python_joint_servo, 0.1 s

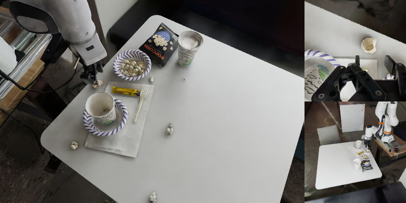R joints 13 8 1 -157 0 165 1, 379 92 63, -1 0 -100, -21 98 0, 52. Camera 712 -207 653, -17 42 -89, 92 38 1
arm.servo_j([0.223, 0.142, 0.015, -2.742, -0.004, 2.879, 0.020])
arm.gripper.move(0.052)

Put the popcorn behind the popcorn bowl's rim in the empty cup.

arm.servo_j([0.228, 0.190, 0.011, -2.771, -0.009, 2.957, 0.027])
arm.gripper.move(0.053)
